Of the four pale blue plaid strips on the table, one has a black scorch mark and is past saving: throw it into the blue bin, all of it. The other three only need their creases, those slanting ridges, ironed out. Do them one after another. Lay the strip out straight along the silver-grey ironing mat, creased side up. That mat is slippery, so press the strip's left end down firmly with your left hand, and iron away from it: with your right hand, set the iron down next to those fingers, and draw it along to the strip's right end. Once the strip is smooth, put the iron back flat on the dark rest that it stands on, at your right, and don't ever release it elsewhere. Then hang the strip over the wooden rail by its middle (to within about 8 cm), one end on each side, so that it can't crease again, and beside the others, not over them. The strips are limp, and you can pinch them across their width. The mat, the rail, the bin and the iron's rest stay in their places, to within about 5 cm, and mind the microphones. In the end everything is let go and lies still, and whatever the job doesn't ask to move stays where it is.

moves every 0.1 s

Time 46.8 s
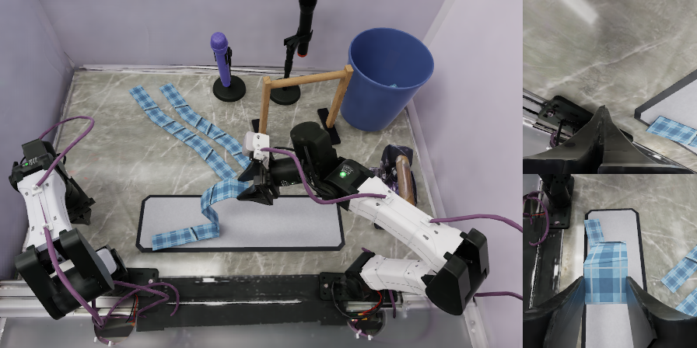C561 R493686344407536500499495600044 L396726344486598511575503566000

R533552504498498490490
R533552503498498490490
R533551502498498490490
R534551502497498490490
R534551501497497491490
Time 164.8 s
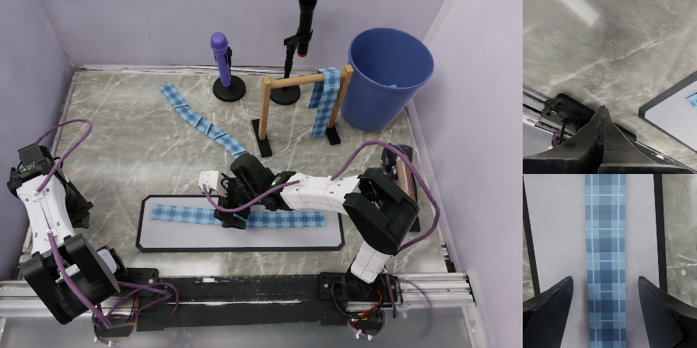C561 R482737350429570502502499600070 L396726341486598512574503567000

hold
R501501500
R502502499
R502502499
R502501500
R502501500
R502501499
R502501499
R502501499
R501501499
R501501499
hold
R502501499
R501501499
R501501500
R501506500
R501510500
R501511500
R501512500
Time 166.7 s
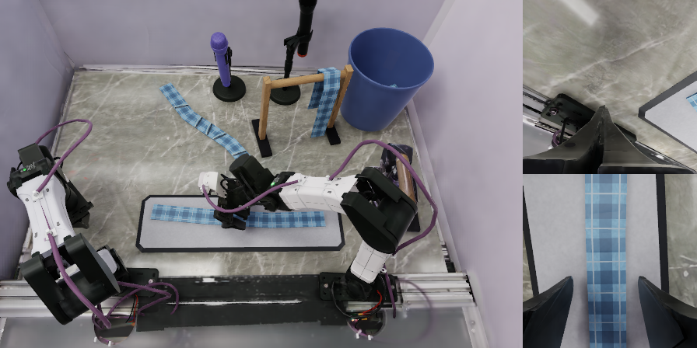C561 R482739350430571502502499600070 L396726341486598512574503567000

R501512500
R501514500
R502516500
R502516500
R502512500
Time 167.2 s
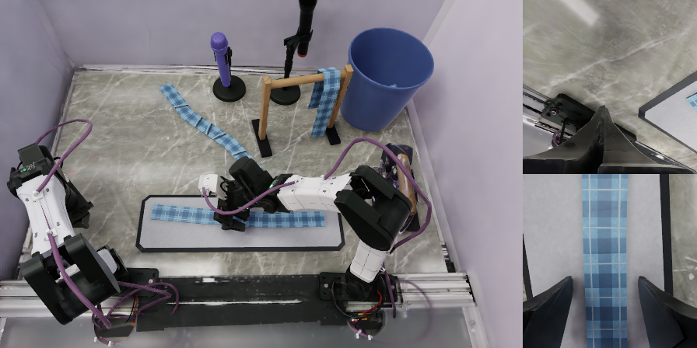C561 R481742350430571502502500600070 L396726341486598512574503567000

R501508500
R501506500
R502506500
R502506499
R503507499
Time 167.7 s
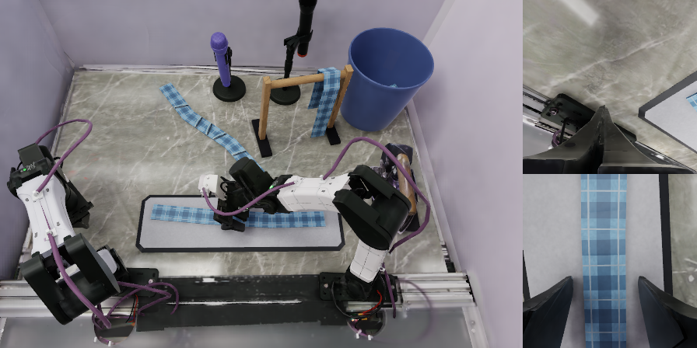C561 R481742350429571502502499600070 L396726341486598512574503567000

R503506499
R501503500
R502503500
R502503499499500499460
R502503499499500499460
